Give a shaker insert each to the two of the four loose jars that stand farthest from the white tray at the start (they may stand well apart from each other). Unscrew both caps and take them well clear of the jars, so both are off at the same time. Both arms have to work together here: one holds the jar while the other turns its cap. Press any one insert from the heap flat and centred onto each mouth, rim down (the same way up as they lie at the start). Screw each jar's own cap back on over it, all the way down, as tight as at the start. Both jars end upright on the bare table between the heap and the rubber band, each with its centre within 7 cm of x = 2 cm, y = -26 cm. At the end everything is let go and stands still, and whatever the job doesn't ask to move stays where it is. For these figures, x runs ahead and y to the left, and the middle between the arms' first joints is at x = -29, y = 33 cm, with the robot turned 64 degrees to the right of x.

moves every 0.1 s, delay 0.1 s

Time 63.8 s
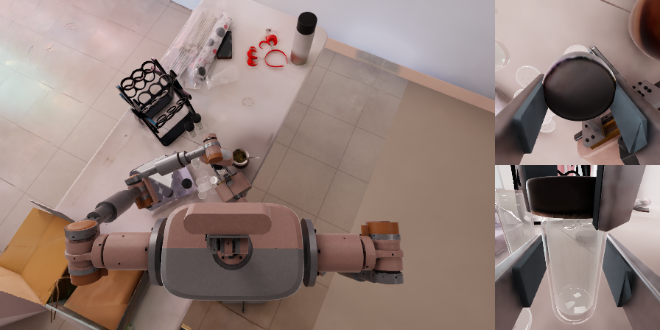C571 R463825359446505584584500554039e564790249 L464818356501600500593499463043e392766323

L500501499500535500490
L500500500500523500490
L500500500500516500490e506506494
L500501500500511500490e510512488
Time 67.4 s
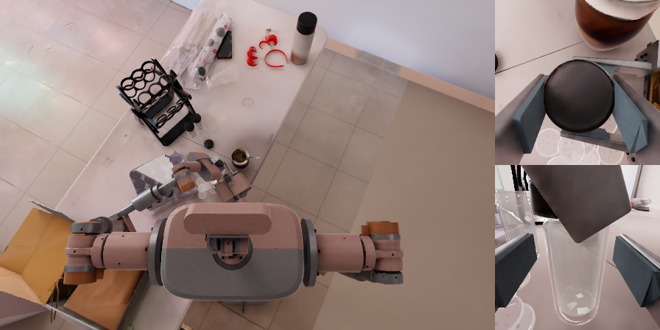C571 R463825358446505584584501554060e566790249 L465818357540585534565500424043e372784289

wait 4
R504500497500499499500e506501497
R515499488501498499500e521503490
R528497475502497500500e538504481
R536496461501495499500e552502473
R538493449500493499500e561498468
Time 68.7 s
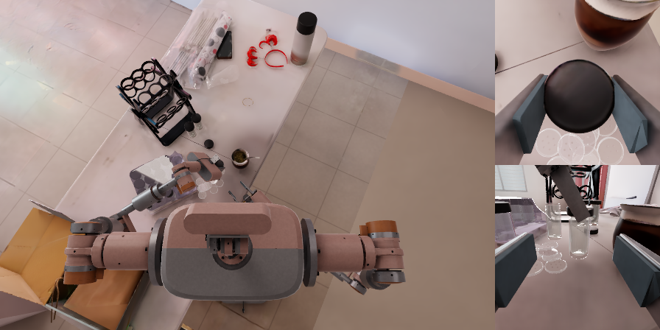C571 R484817328433504575575500567060e599788232 L465818357540585534565500424043e372784289

R506496486e512496494
R502499497
hold
hold
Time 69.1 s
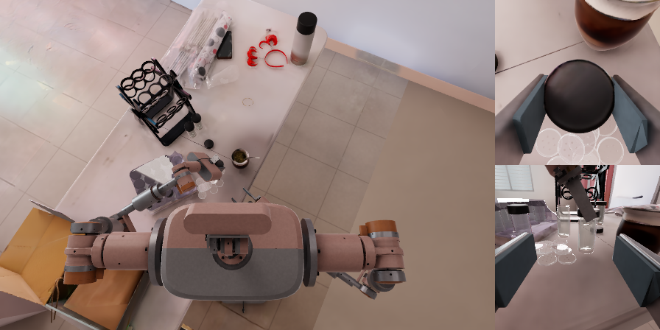C571 R486817324432504573573499568060e604786229 L465818357540585534565500424043e373784290

hold
L500494500
L500488500
L505478521
L510471541e527491534
L512467551e530486540
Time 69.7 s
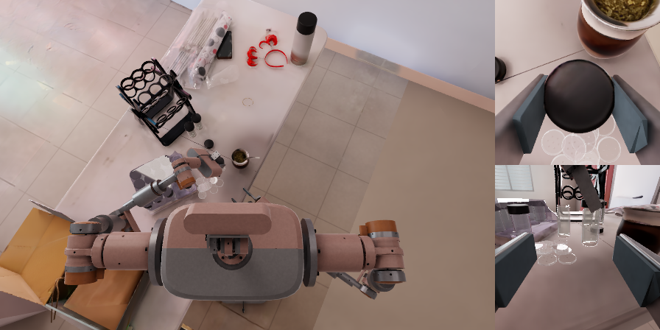C571 R486817324432504573573500568060e604786229 L467810365540585534565500424043e376782297

L513468550
L507480530
L502493510
hold
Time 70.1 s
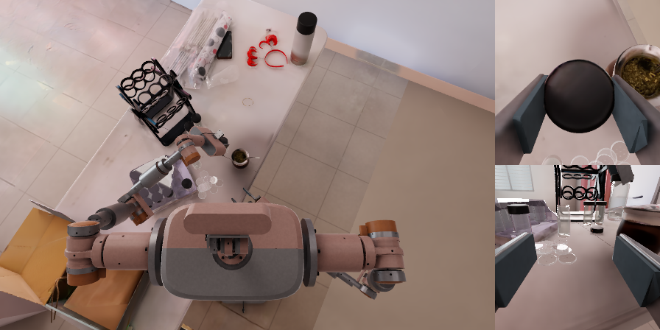C571 R486817324432504573573500568061e604786229 L471801378541585534565499424043e384777308

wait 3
L501501502e502499502
L506503510e506497506
L512506521e512493512
L517509530500499500490e517490517
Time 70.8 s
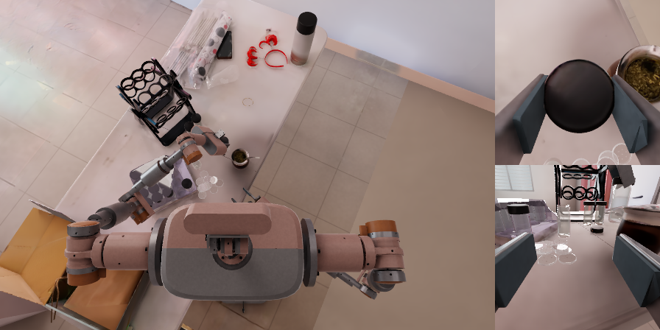C571 R486817324432504573573500568061e604786229 L473803382540585533565499424043e387776311

L520510538e522486521
L523511542500498500490e525483523
L525511545e528480525
L524510545500498500490e530477525
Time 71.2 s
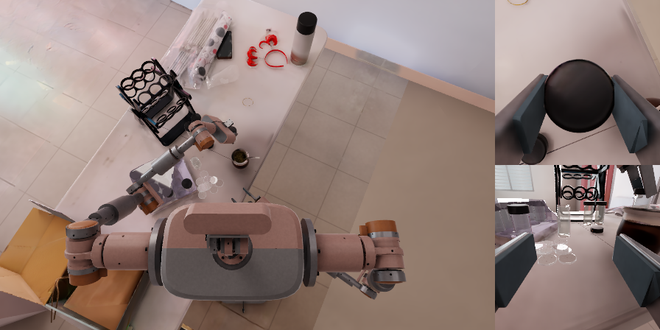C571 R486817324432504573573500568061e604786229 L481808396539585534566499425043e395770318

L523509544e530474524
L521508540500498500490e530473522
L519507536499497500490e528473520
L516506531e526473517
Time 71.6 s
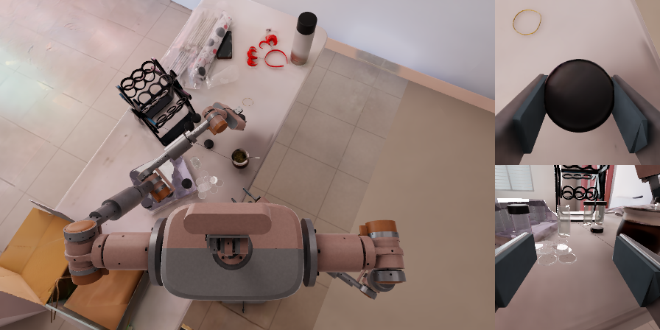C571 R486817324432504573573500568061e604786229 L492813415538585535569499427043e408759327

L513504525500498500490e522476513
L510503519e518481510
L507502513e514485507
L504501507e508491504
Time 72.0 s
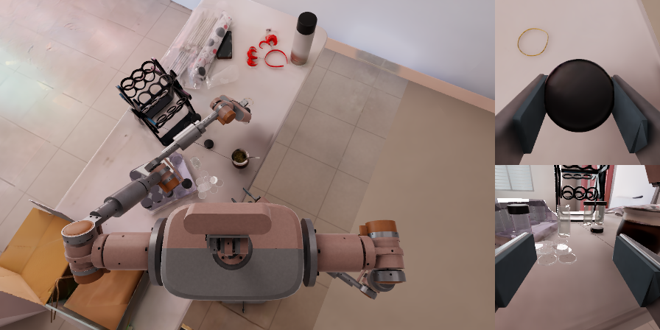C571 R486817324432504573573500568061e604786229 L496814423538585536570499429043e416751332

L502500503e503496502
hold
hold
hold
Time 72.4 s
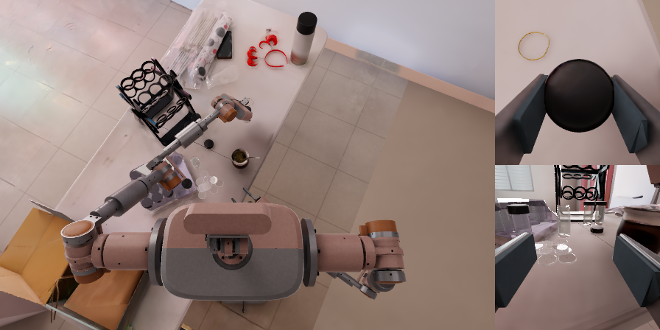C571 R486817324432504573573500568061e604786229 L497814424538585536570499429043e417749333

hold
L500505500
L500511500
L500510500
L500507500e492494507
L500503500500500500517e491494507
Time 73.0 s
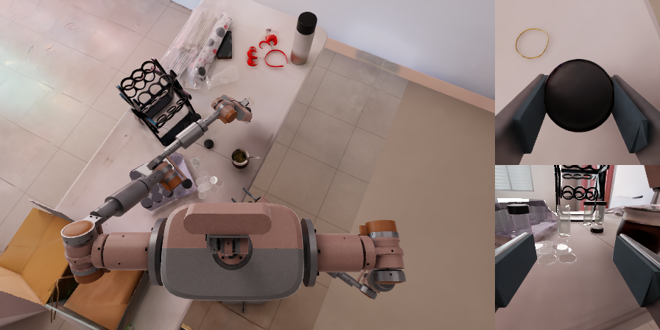C571 R486817324432504573573500568061e604786229 L498817424539585535570498429043e417749333

L498501500501500501517
L499501500500500501511
hold
hold
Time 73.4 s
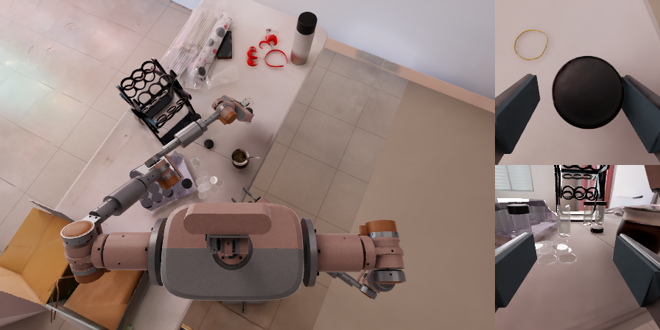C571 R486817324432504573573500568061e604786229 L497818425538585536570499429061e416748334

hold
L497488497
L494475494
L482469481498507504486
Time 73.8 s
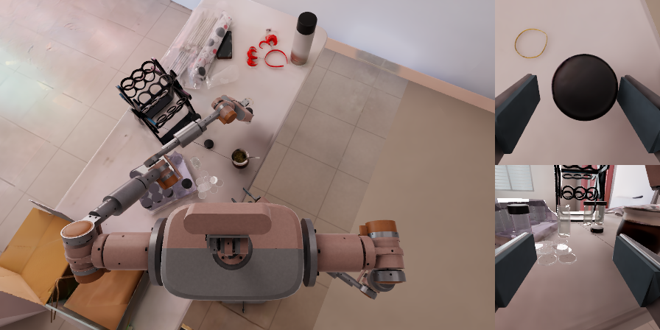C571 R486817324432504573573500568061e604786229 L497814423538585536570499429061e413748335

L470470468496513509486e461497509
L465470464495514511500e462492511
L464469465496515512500
L465469465496515511500
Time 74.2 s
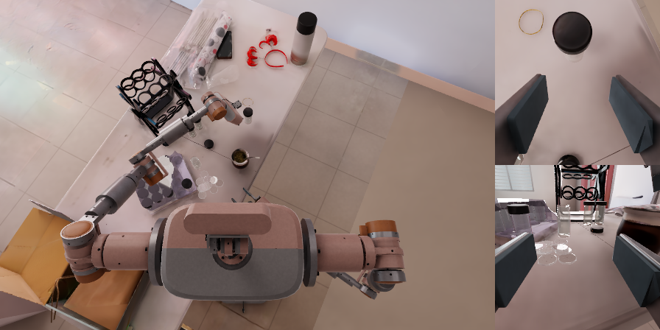C571 R486817324432504573573500568061e604786229 L483800409530593523554503416047e399746339

L466469464495515511500
L466469464495515511500
L466468465495515511500
L480481481497509506500e494497501
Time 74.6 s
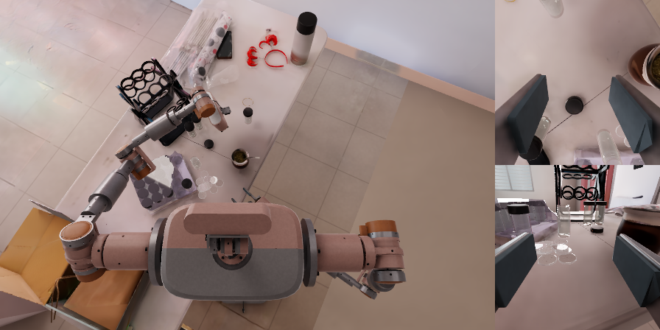C571 R486817324432504573573500568061e604786229 L468788393518598510533504406047e391742341

L495494496e502504498
hold
hold
hold
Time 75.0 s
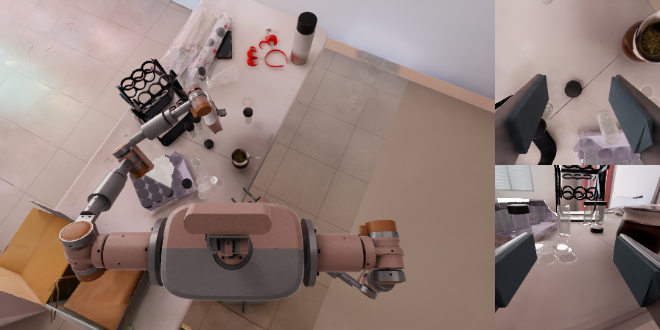C571 R486817324432504573573500568061e604786229 L466786392517598509530504405047e390743340

L499509495500501501500e501507497
L498531480499503504500e503524487
L497556458497507507500e505543474
L498572438496509508500e507557460
L499575425496510508500e508562448
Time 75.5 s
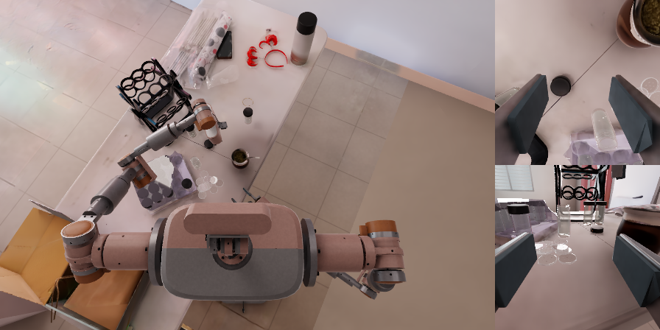C571 R486817324432504573573500568061e604786229 L464806377509599506522504403047e392756331

L501568418496511507500e509559442
L502554421496509505500e508549442
L503538434496507503500e506536451
L502522458497504502500e504521468
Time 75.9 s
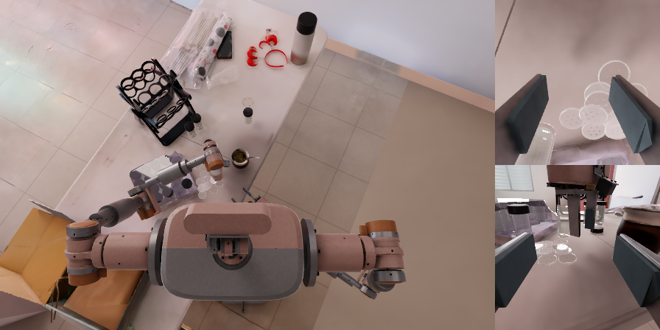C571 R486817324432504573573500568061e604786229 L464829346501600500509500400047e394775312

L502509482e502508486
L501502496
hold
hold
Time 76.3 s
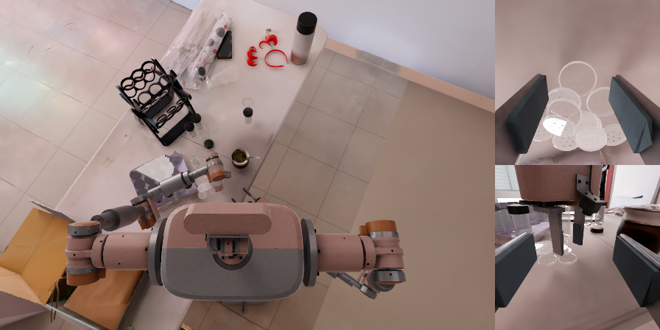C571 R486817324432504573573500568061e604786229 L465831342500600499508499400047e395779305

hold
L500506501
L500512501
L500512500e505507486
L500512500e508509484
L501512499
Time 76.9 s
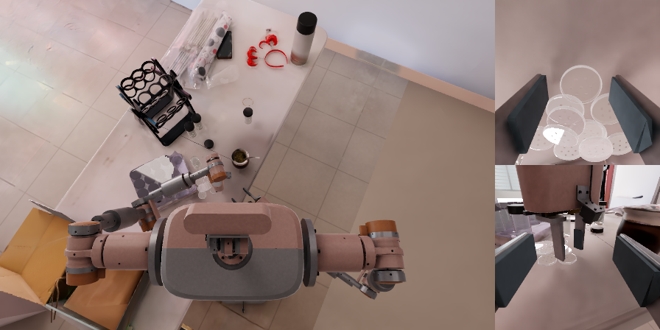C571 R486817324432504573573500568061e604786229 L465835343500600500507500400047e396781303

L500509499
L500505499
L500502500500500500480e504504492
L500501500500500500480e504503493
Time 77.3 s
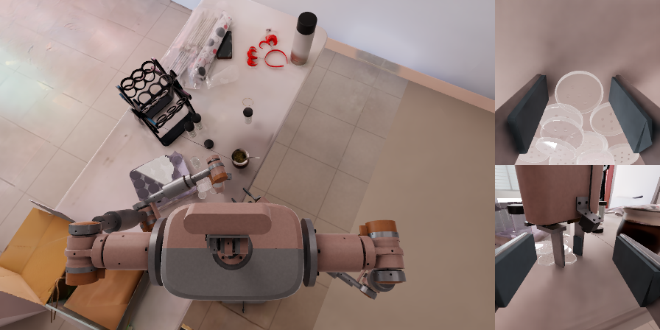C571 R486817324432504573573500568061e604786229 L465838342500600500507499400042e397782301

L501501499500500499492
L500500500500500500492
L500500499500500500492
L504499499
L508497500
L509492500
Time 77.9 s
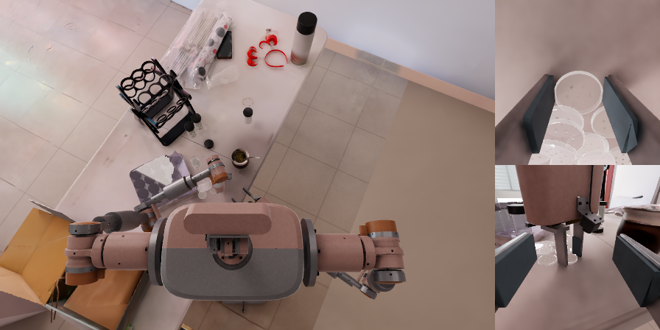C571 R486817324432504573573500568061e604786229 L466837342501600499507499400036e398782300

L507488500
L493472507e504497504
L480457514e497494511
L469459523
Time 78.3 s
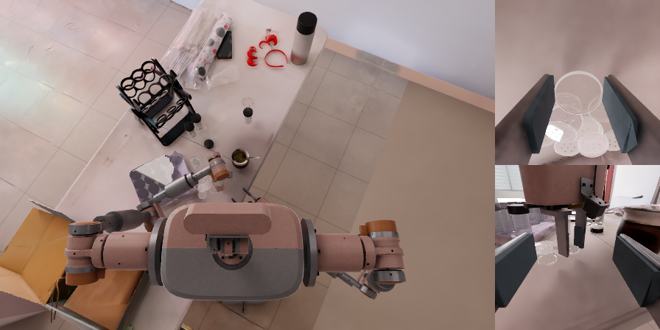C571 R486817324432504573573500568061e604786229 L464827344500600499507499400036e399781302

L462466528
L458469530
L458469530
L458468530e470482524
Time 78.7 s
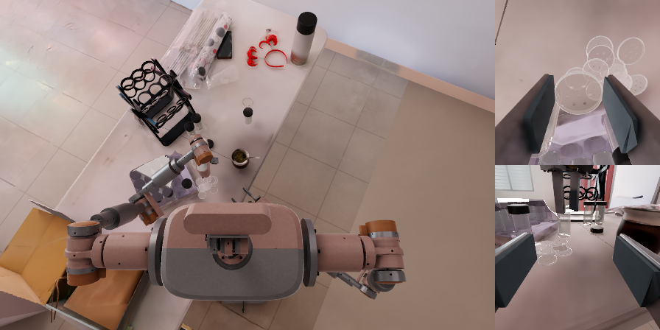C571 R486817324432504573573500568061e604786229 L447813356501600499507499400036e391776310

L459468529e470480524
L475481518
L492495506
hold
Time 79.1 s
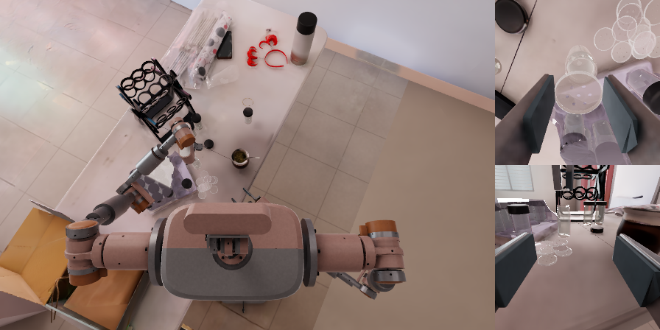C571 R486817324432504573573500568061e604787230 L437805364501600500508500400036e384771316

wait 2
R496503503e496502503
R487508512499500501500e487506513
R474515524499499502500e475511527
R462518534499499502500e464513540
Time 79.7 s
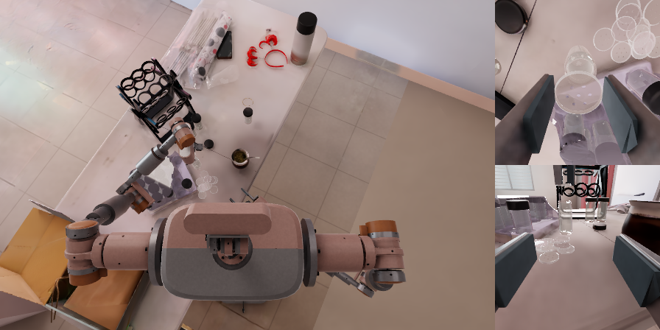C571 R481821328431505573573503569061e598788236 L437805364501600500507500400036e384771316

R452518541499498501500e456512550
R443515545499496502500e449508557
R439510547500496501500e446501561
R440503547501496499500e445494561
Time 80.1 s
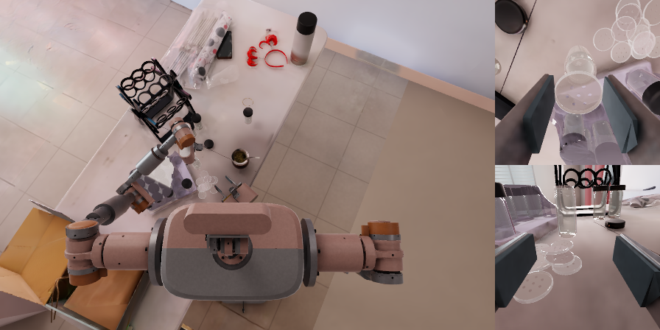C571 R459828346428505570570505571061e580791256 L437805364501600500507500400036e384771316

R443497544502495499500e448488556
R449493539503496498500e452483550
R458491532503497498500e460482541
R469491524502497498500e470484529
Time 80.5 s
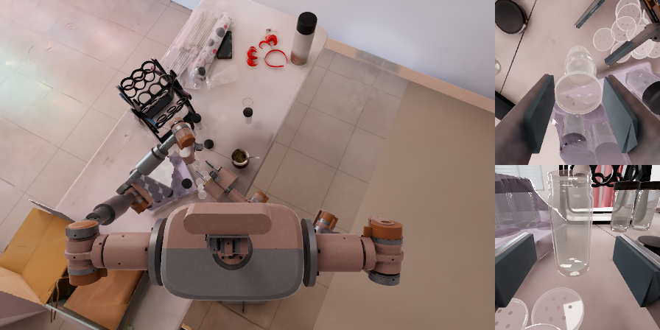C571 R439827362425505566566502575061e562787276 L437805364501600500507500400036e384771316

R482494515502498498500e482490517
R493497506e493496507
R498499501
hold
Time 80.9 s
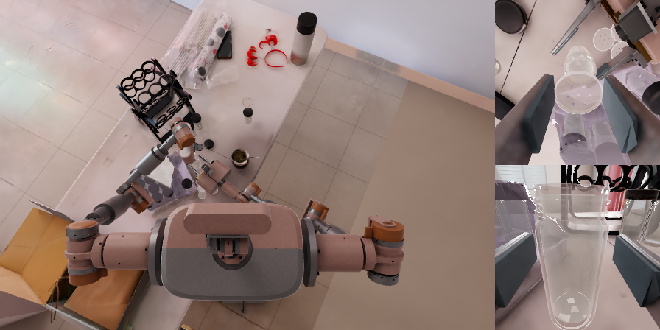C571 R434825366424505564564500576061e556784282 L437805364501600500507500400036e384771316

hold
hold
R499500499500500500490
R498500498500500500490
R499500498500500500460
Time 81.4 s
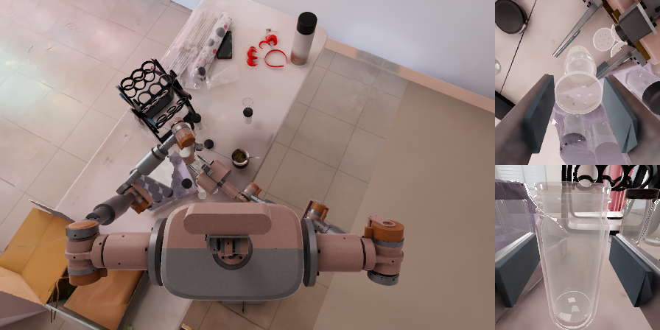C571 R434825366424505564564500576053e556784282 L437805364501600500507500400036e384771316

R499500499500500500460
R500500500500500500462
R500500500500500500462
R500500500500500500462
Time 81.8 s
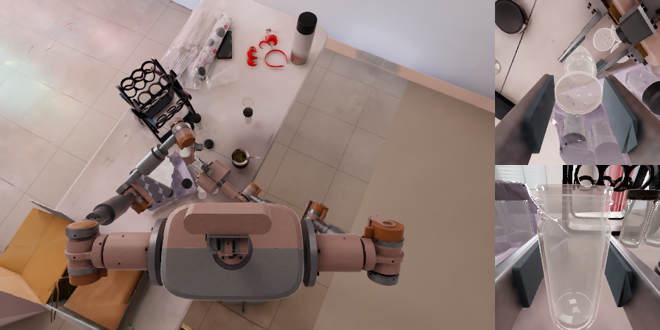C571 R434825366424505564564500577039e555784282 L437805364501600500507500400036e383772315

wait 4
L500504498507500497490
L501509496514500494490
L500511494516500494490
L499511494516500494490
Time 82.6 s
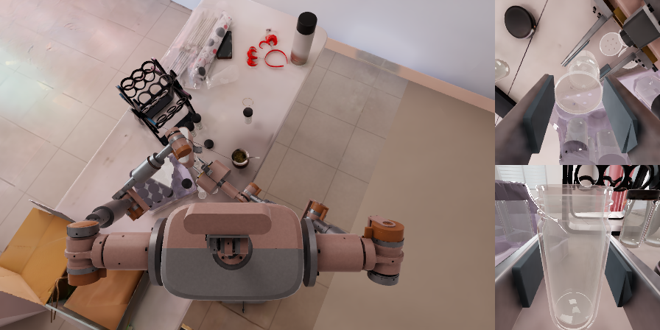C571 R434825366424505564564500577039e555784282 L437808363507598516508515402036e376776307

L499512493516500494490
L499512492516500494490
L499512494509501497490
L499513496
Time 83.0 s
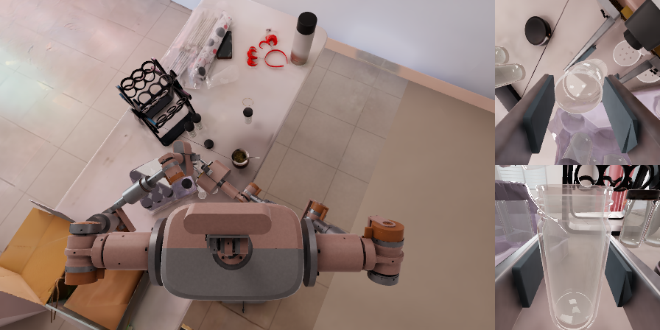C571 R434825366424505564564500577039e555784282 L437813361515592535510534407036e368781294

L501507503
L502502506e508503498
L502500507e510503500
L503499508
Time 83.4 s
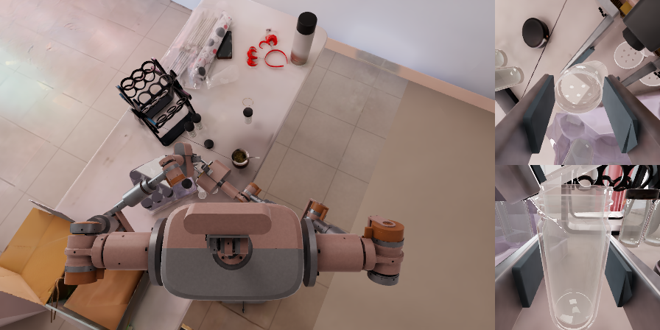C571 R434825366424505565565501576039e555784282 L438814363515592536509534407036e369782294

L503502507493499502490
L502505505486500505490
L501505504484500507490
L500505503483500507490
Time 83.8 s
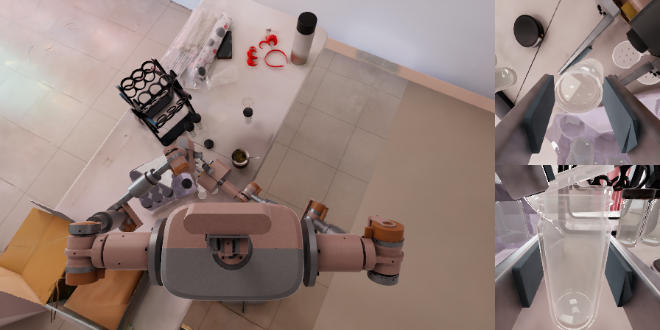C571 R435825367424505565565501576039e556783283 L438814364509597520508520402036e376779302

R499499499 L500505500483500506490
L499505498484499506490
L498503497491499504490
L498502497497500502490
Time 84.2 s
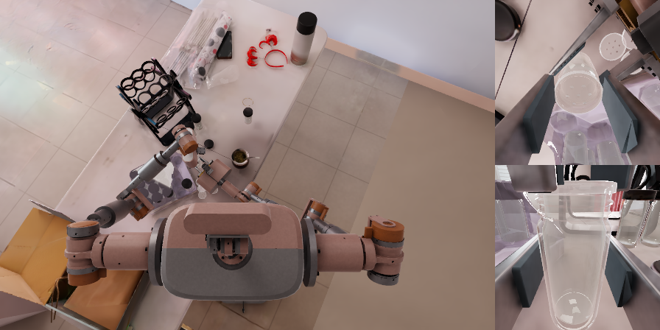C571 R434825367424505565565499576039e556783283 L438815365502600501507501400036e383775311

L499503497
L500503498
L499502498499500500516
L499502498499500500516
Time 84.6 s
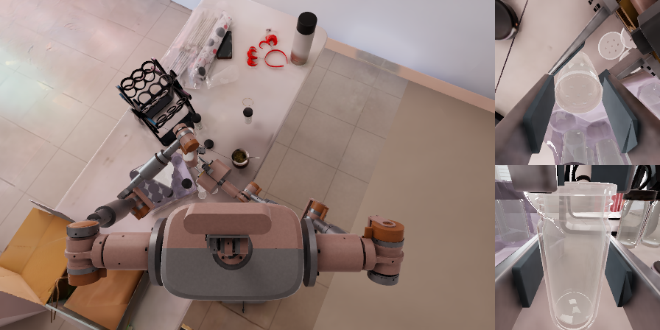C571 R434825367424505565565500576039e556783283 L438816364501600500507500400046e384775312

L500502499500500500505
hold
hold
hold
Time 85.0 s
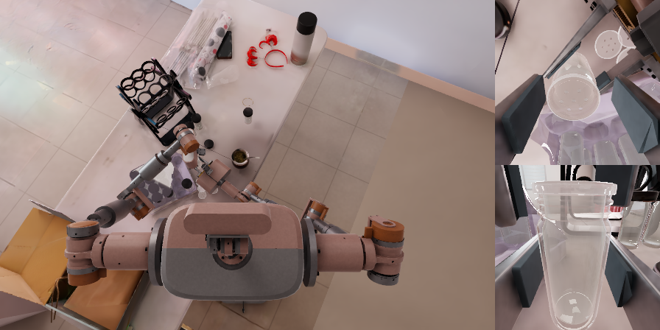C571 R434825367424505565565500576039e556783283 L438817363501600500507500400051e384775312

L500489500500500500508
L500478500500500500508
L508471521500492500500
L516469540500483500500
L512481528501489500500e515482523
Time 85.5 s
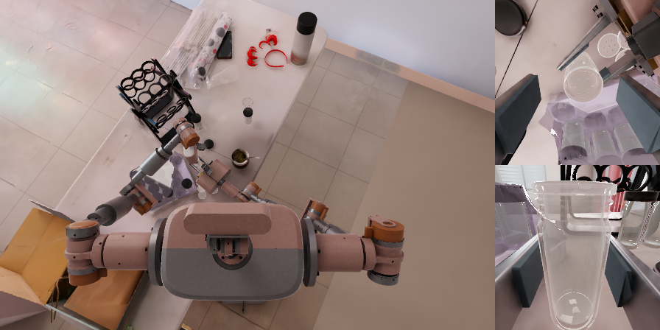C571 R434825367424505565565500576039e556783283 L440808368500600499515499401059e387772316

L505494508e500492509
hold
hold
hold
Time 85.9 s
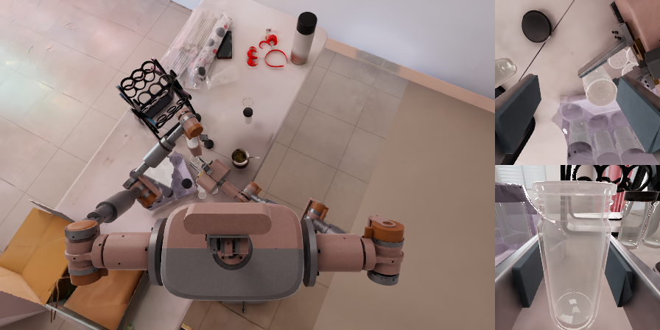C571 R434825367424505565565500576039e556783283 L442805373500600500521500402059e391767321

hold
L502503503500499499500e501499501
L507512511500497499500e504498503
L512524520499494500500e509495506
L514533526499492500500e513493508
L513538528500491500500e514493508
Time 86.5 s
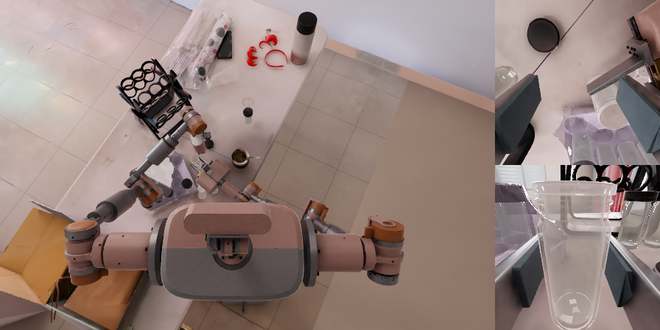C571 R434825367424505565565500576039e556783283 L446814380501600499529499404059e394766323

L510540527500491500500e514492507
L506538523500492501500e513492507
L502530517500493501500e510493506
L500518510500496501500e506496504
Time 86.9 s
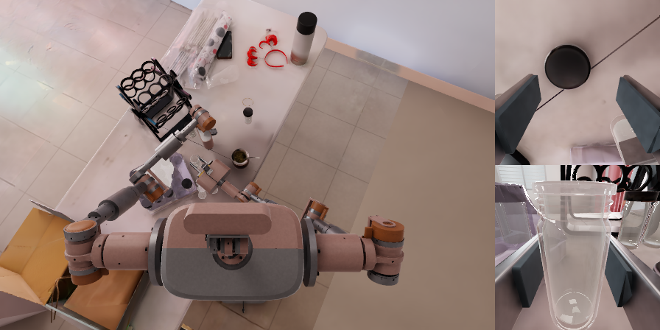C571 R434825367424505565565500576039e556783283 L449828389501600499540499408059e398763325

L500507504e503498502
hold
hold
hold
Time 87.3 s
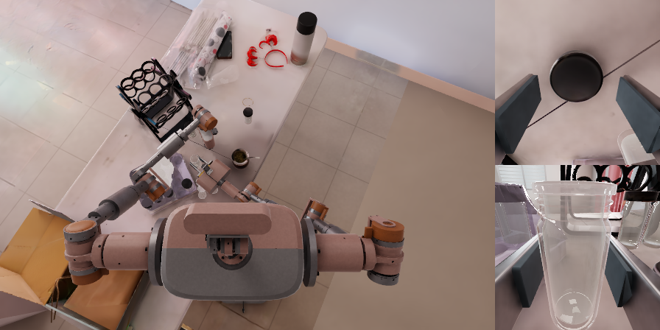C571 R434825367424505565565500576039e556783283 L449831391500600499542499409059e399763326

hold
L499505500
L498510501
L498513500
L499514500e493497504
L500515499e492496505
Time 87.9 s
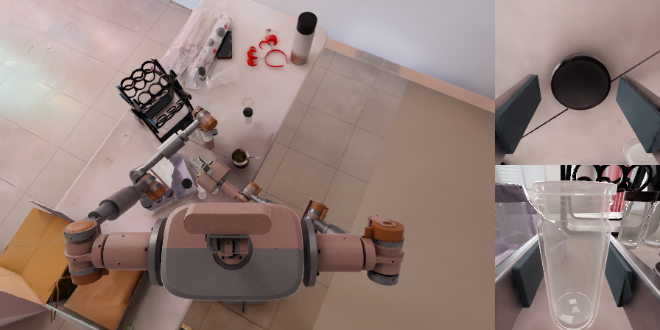C571 R434825367424505565565500576039e556783283 L450836391501600499542499409059e399762326

L498508500500501500460
L499502500500500500460
L500500500500500500460
L500500500500500500460
